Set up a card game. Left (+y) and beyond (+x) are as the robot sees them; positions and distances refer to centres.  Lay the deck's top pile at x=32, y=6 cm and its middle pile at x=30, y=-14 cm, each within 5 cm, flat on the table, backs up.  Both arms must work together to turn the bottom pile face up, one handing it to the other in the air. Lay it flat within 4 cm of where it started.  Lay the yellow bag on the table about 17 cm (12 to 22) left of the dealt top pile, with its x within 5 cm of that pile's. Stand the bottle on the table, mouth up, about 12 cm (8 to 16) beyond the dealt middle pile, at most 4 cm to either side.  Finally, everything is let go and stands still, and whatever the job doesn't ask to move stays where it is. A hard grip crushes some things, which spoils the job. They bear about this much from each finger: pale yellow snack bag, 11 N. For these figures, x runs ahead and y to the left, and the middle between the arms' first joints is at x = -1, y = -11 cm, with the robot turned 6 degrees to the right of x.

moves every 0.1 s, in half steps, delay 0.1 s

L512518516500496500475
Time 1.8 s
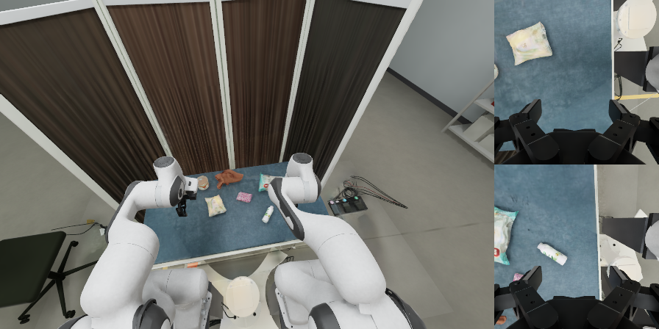C550 R545709370500600499510499400085e555623252 L422706365499600500507500400085e430622248

L524536532500492500475
L548572564500484500478
L570602591502476499487
L583624606499472498500
L588634613499470498500
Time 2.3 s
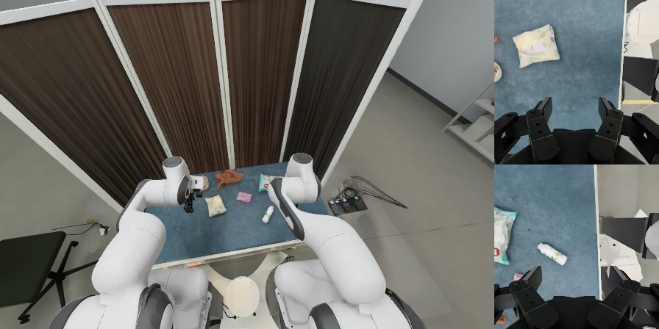C550 R545709370500600499510499400085e555623252 L429717374498600501515501401060e431618260

L587634616498470497500
L587632620498468497500
L588630622498468497500
L588628625500468496500
L586630626501468497500
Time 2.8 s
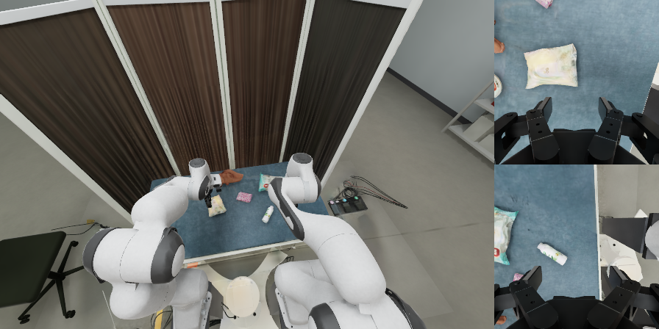C550 R545709370500600499510499400085e555623252 L444740393499600500533500406060e432617292

L584630627500470500500
L574620614500474500500
L566608600502478499500
L548588579502484499500
L533568562503490501500
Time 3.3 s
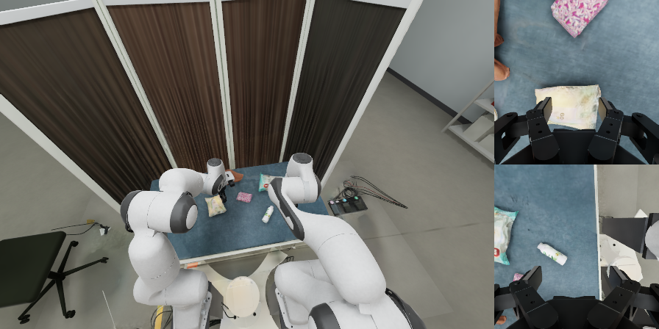C550 R545709370500600499510499400085e555623252 L458761410500600499546499411060e433625320

L518548545503494501500
L510534536504494502500
L504522526504496502500
L503514520504496502500
L501508513505498501500
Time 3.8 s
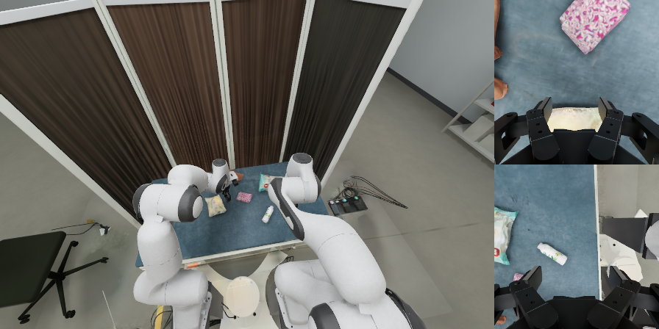C550 R545709370500600499510499400085e555623252 L460767415501600498548498412060e434631329

L500504512505498501500
L499504510505498501500
L498504508
L499504505
L499504503
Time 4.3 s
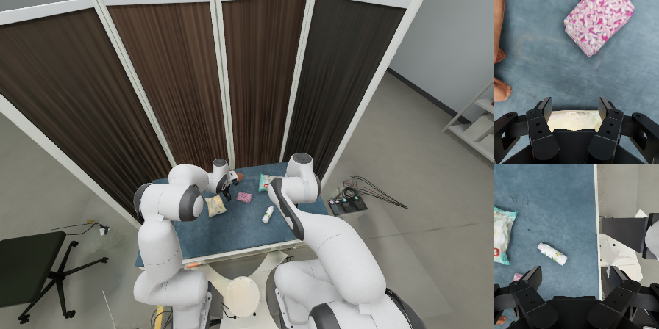C550 R545709370500600499510499400085e555623252 L460768416500600500548500412060e434631330

hold
hold
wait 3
L498508497
L498518497
L498536497
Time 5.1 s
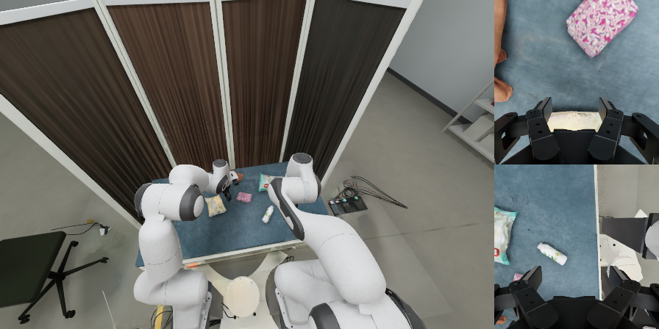C550 R545709370500600499510499400085e555623252 L460769417500600501549500413060e434632331

L499550494
L499556494
L499554494
L498544497
L499532498
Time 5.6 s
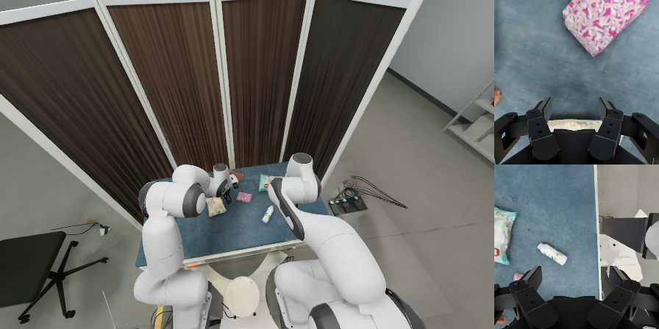C550 R545709370500600499510499400085e555623252 L460778416500600500549500413060e434635335

L500518500
L499510503
L496504500
L493500500
L481498493500498500500
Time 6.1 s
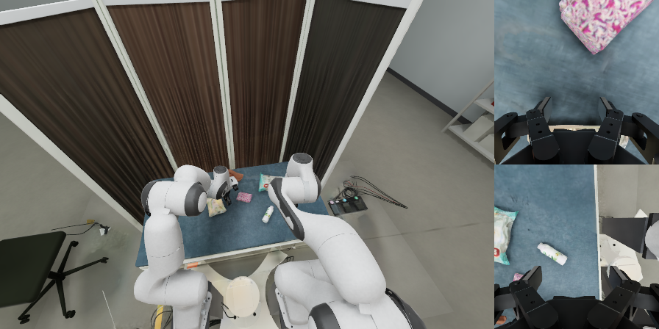C550 R545709370500600499510499400085e555623252 L459780415500600500549500413060e435637336

L471496487500496500500
L455494480500484500500
L440490475500474500500
L434484468500470500500
L432480462499470498500
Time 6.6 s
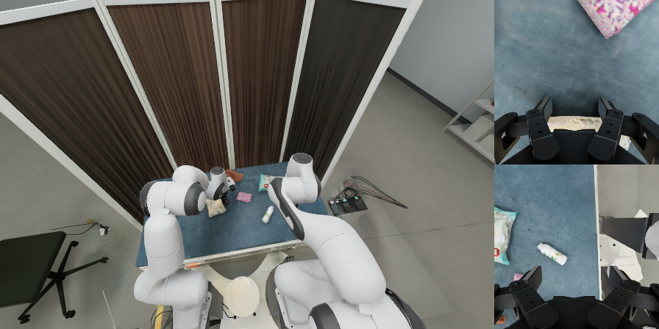C550 R545709370500600499510499400085e555623252 L452782414498600501557501418060e433636336

L437480454499472498500
L441480449500474496500
R485516514500502500500 L443482446500476496500
R468530529500506500500 L446484442500478496500
R437560557500510500500 L445484440500480496500
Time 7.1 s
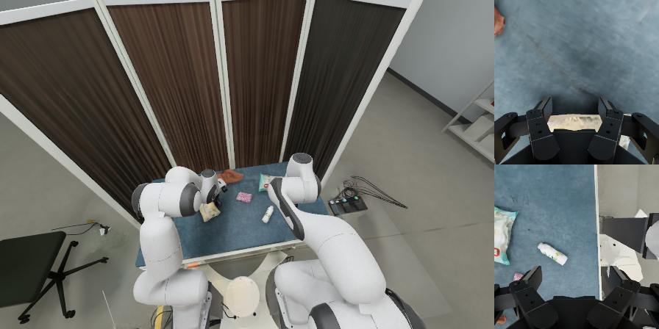C550 R545709371500600500509500400085e555622255 L440781408498600500568501427060e430633332

R410588578498514501500 L448484438501482497500
R393608593496518500500 L450484437501484497500
R386616602494518501500 L450484437501486497500
R385618607494520501500 L452484436500486496500
R384616610494520501500 L452484436500488496500
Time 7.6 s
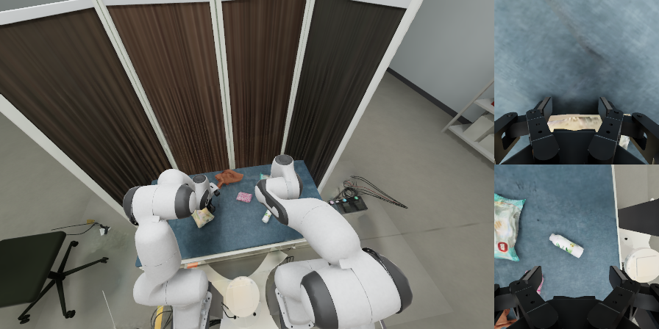C550 R528725385501600502500502400085e551617275 L430781399498600500575502434060e427630328

R386616612494520501500 L452484436501490497500
R384616613495520503500 L453484435501492497500
R387616614496520500500 L453484435
R388618615496520500500 L453484435501496497500
R388618615497518499500 L453484435
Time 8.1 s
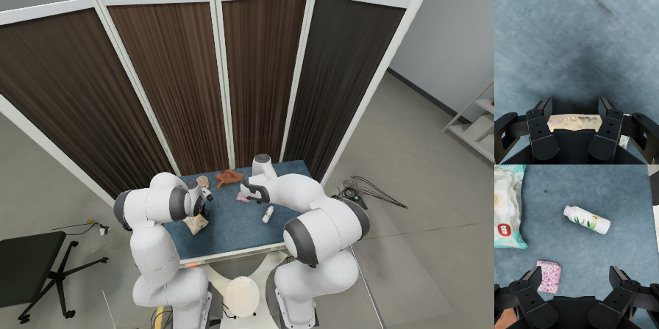C550 R509743402500600500488500401085e545618307 L421781389498600500579501439060e424627323

R387620614498518501500 L453484435501498497500
R399622604498518501500 L455484434
R409622593498516501500 L455484434501498497500
R437614573500514500500 L454486432
R459604556499510498500 L454486432
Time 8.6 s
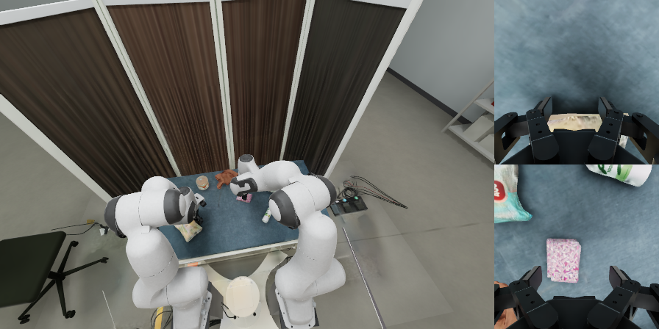C550 R491762417499600499478499402085e539629332 L413781379498600499581501441060e422624319

R479588539501508497500 L454486432502500496500
R491572527502506499500 L455486434
R496556521 L461486440
R498544515 L468486447
R499532514 L476486461
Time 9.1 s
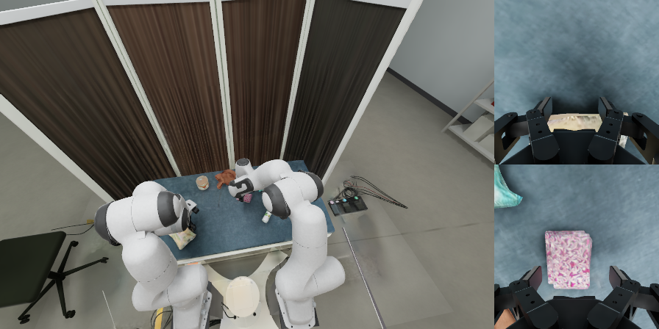C550 R489774420499600498475498403085e535637342 L405781368499600500582501442060e419622314

R498524513 L484486470
R497518511 L489488481
R497514511 L493488488
R497512511 L495490491
R499512510 L495490491
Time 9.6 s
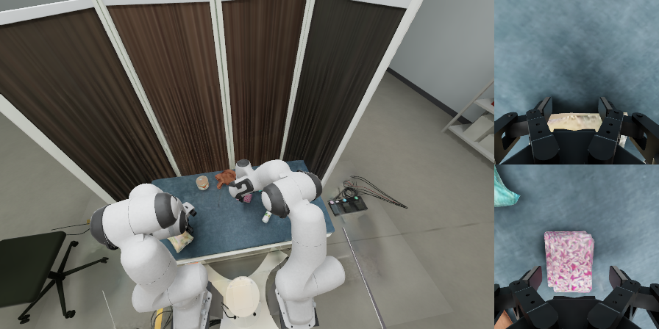C550 R489776421499600498475498403085e535639343 L404780366499600500581501442060e419622312

R498512508 L495490491
R499510505 L495490491
R499506503 L496490493
L499492494
L502496496
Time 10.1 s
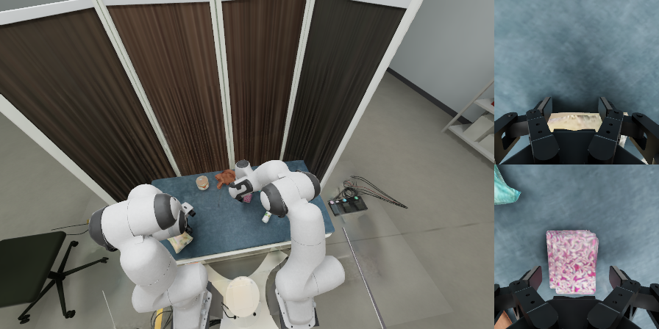C550 R488778422500600499475499403085e534640344 L402779365500600501581501442060e419621311

L504498500
L504500500
L503502501
hold
hold
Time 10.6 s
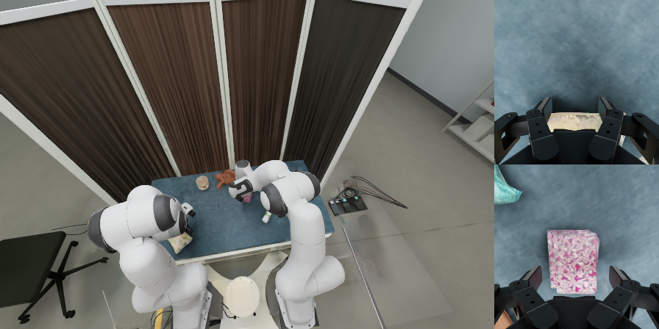C550 R488778422499600499474499403085e534640344 L403779365500600501581501441060e420620309

hold
R501500497 L505496509
R499504498 L511490514
R499510498 L516448523
R499516498 L518410529
R499518498 L476380526498518501525
R497520499 L434364519501536502525
R497518499 L399376508501550502522
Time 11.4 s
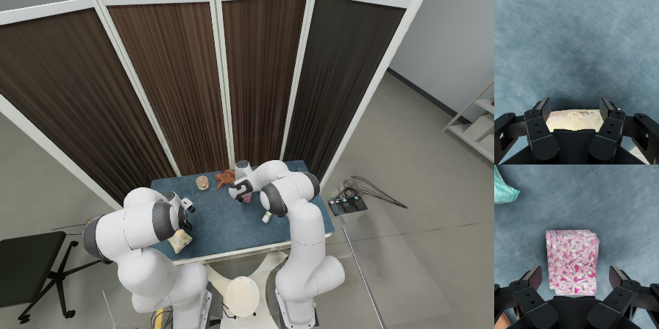C550 R488779422500600499475499403085e534640345 L402766369500600500575500434071e422617299

R498514501 L376396496500556500514
R498510504 L383422489498554501505
R498506504 L398442490497550502500
R498506504 L421460494495540503500
R498506504 L440470497495532503500
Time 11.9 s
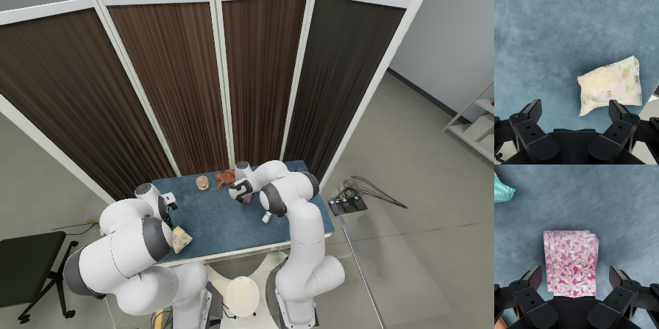C550 R488780422500600499475499403085e534641345 L383751368501600502551502414085e424615286

R499504503 L458480500495522503500
R499504503 L468486498495516503500
L477492497495510503500
L482494497495506503500
L484496496
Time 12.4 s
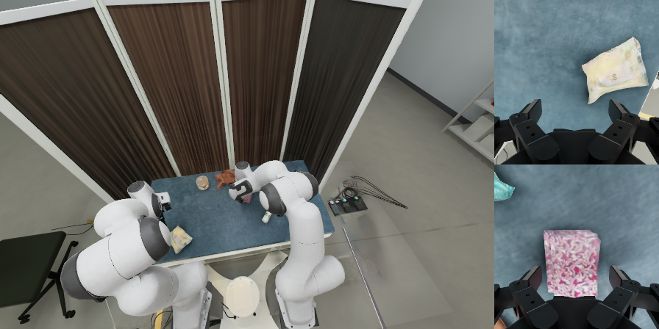C550 R488781422500600499474499403085e533642346 L379748369501600502543502410085e423615285

L484496496
L484496496
L484496496
L487498498
L494500501
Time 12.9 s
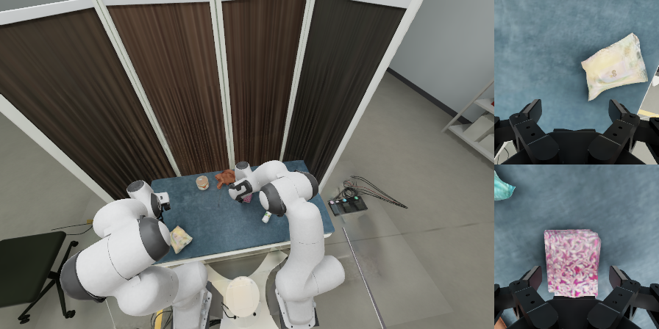C550 R488781422499600499474499403085e533642346 L377748368500600501542501409085e423615285

hold
L504504502
L504504502
L502504503
hold
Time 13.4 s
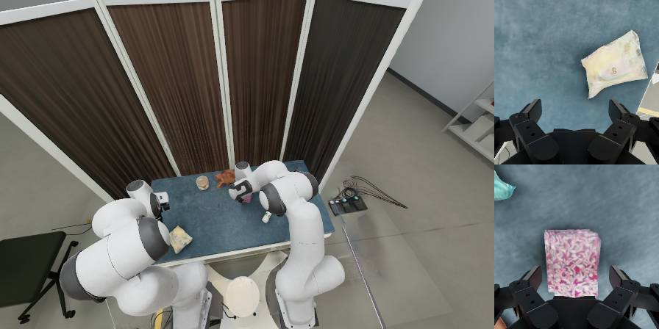C550 R488781422499600499474499403085e533642346 L377748368500600500541500409085e423615285

hold
hold
hold
hold
hold
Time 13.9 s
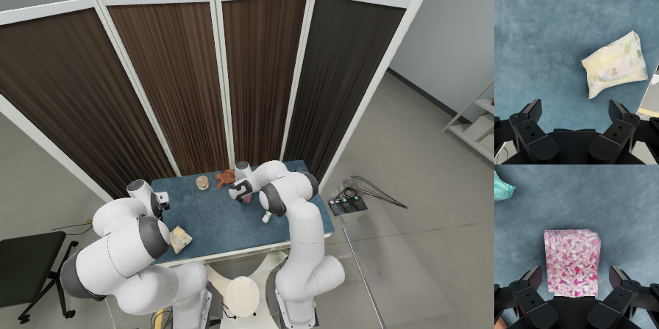C550 R488781422499600499474499403085e533642346 L377748368500600500542500409085e422615286

R499498498500500500460
R499498498500500500460
R499498498500500500464
R502498499500500500473
R502498499500500500483
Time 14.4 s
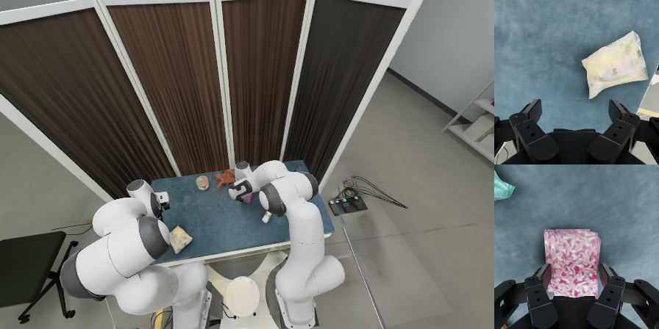C550 R488781422499600500475499403054e533642346 L377748368500600500542500409085e422615286

R501500497499500498491
R501500497499500498491
R501500497499500498491
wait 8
R493484488
R484470477
R460450454
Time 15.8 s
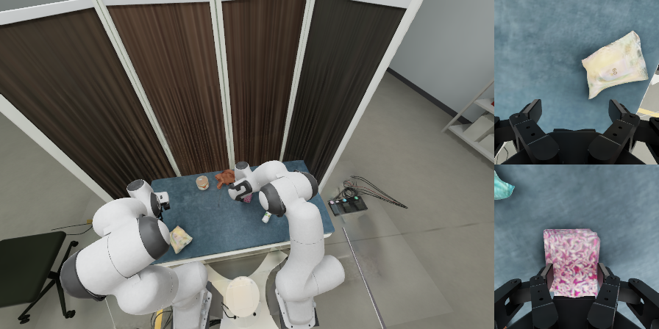C550 R487780421501600499475499403054e532641344 L377748368500600500542500409085e422615286

R441432430
R419434402
R407442379
R398460363
R395474355
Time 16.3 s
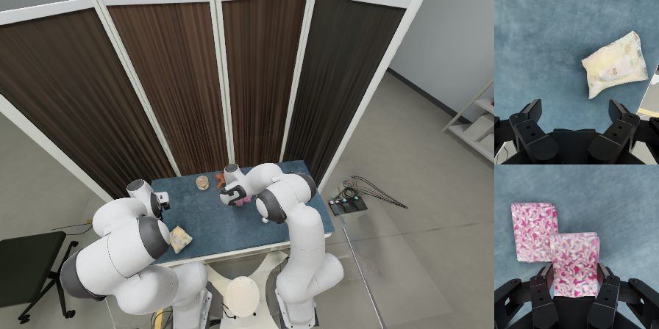C550 R471772406502600499475500403054e528636337 L377748368500600500542500409085e422615286

R395484355
R396488360
R394490365503502505490
R393490371503502505490
R401500384504502507490
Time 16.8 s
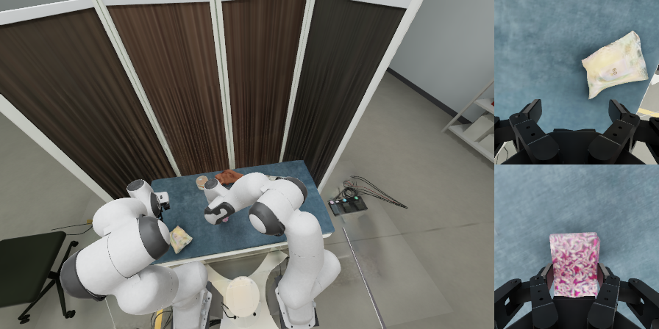C550 R450771379503600498475499403054e520633328 L377748368500600500542500409085e422615286

R409512396504502507490
R433528424504502507490
R446544446502502508490
R463554471502500508490
R471558487500500507490
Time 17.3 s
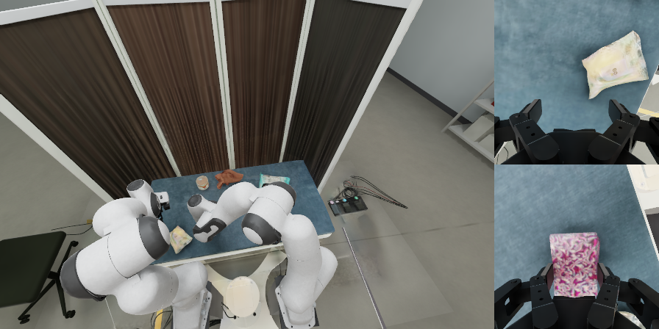C550 R437775362503600499475500403054e514634323 L377748368499600500542500409085e422615286

R477550497500500507490
R476540503502502508490
R474528507502502508490
R474518507502500508490
R476510507502500508490
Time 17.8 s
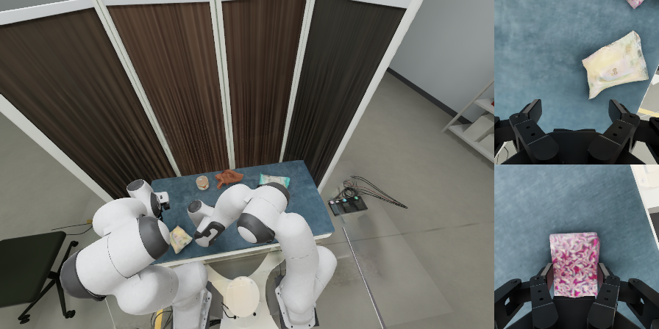C550 R437782360504600499474500403054e510637325 L377748368499600500542500409085e422615286

R477506509502500508490
R480506510502500508490
R480506510502500508490
R482506509502500508490
R485506507501500506490
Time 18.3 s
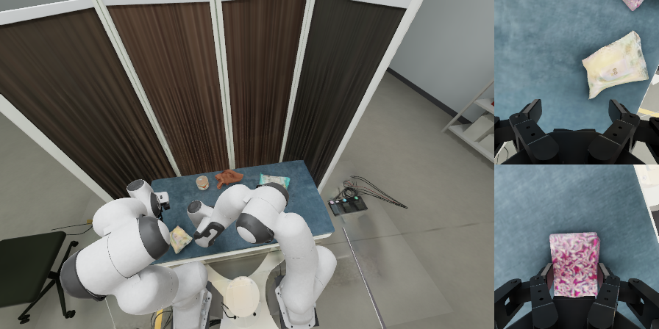C550 R435782360502600500475500403054e510638326 L377748368499600500542500409085e422615286

R490504503500500504516
R494502501499500503516
R497500502498500501516
R500498500500500500508
hold
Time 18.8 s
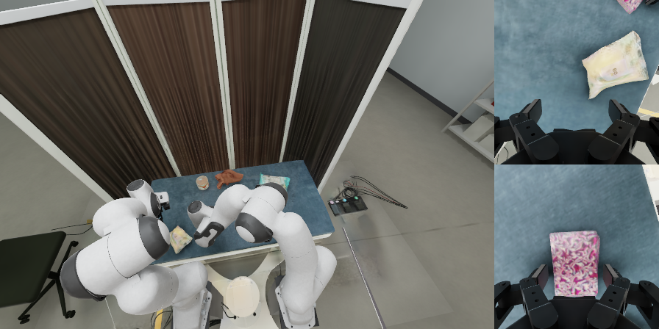C550 R434783361500600500474500403070e510638326 L377748368499600500542500409085e422615286

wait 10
R511484507
R520466518
R542442542
R564420562
R588422582497498499515
R606430593497498499515
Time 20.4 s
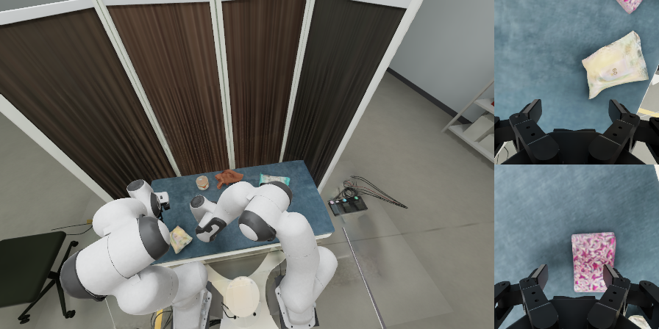C550 R440776371500600501474501404074e514636327 L377748368499600500542500409085e422615286

R618452601495498499511
R626472606495496499500
R627484612495496499500
R626492615495496499500
R624492619495496499500
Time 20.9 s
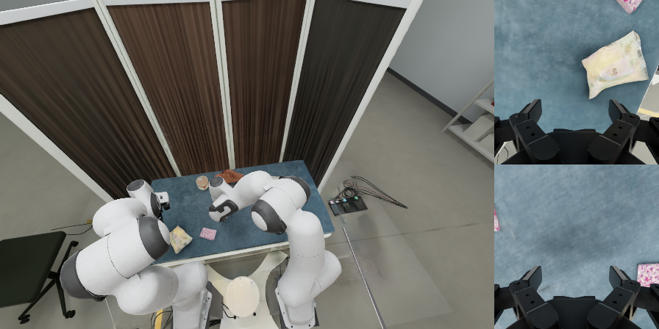C550 R463771395500600501474501403085e526632331 L377748368499600500542500409085e422615286

R619492622496496500500
R602502618496496500500
R591516611496496500500
R565536587494496501500
R542550566494496501500
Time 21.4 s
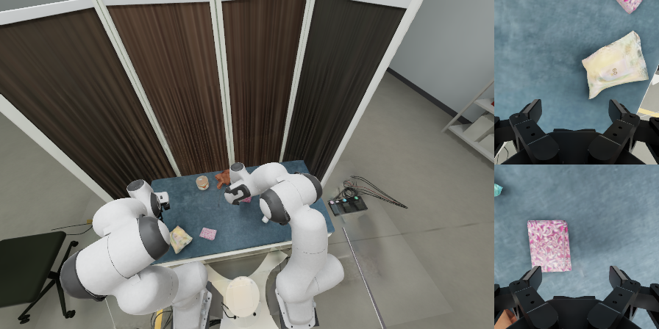C550 R486771417501600502474503403085e533635337 L377748368499600500542500409085e422615286

R520556544494496501500
R506556534494496501500
R498546527
R497538525
R497526523
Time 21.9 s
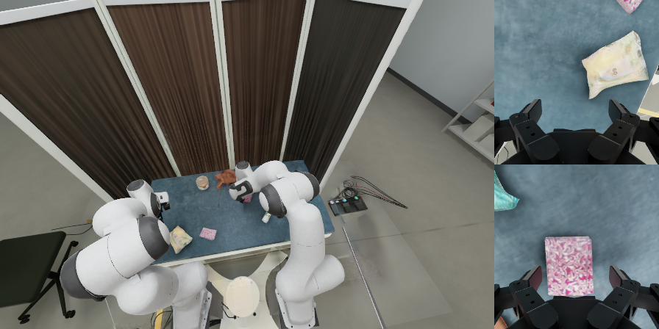C550 R490780421501600499475500403085e533640344 L377748368499600500542500409085e422615286

R496516521
R496508516
R495504515
R495504515
R495504515
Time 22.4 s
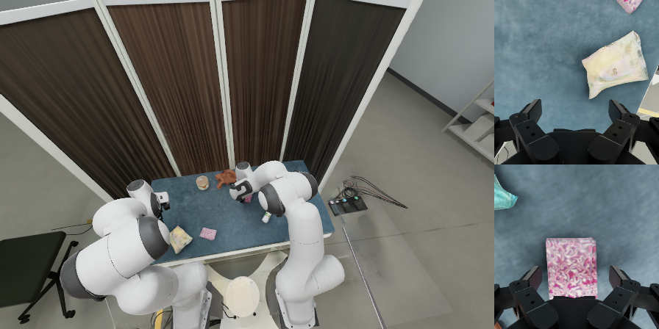C550 R490782422502600499476499403085e533642346 L377748368499600500542500409085e422615286

R496504512
R496504509
R498504504
hold
hold
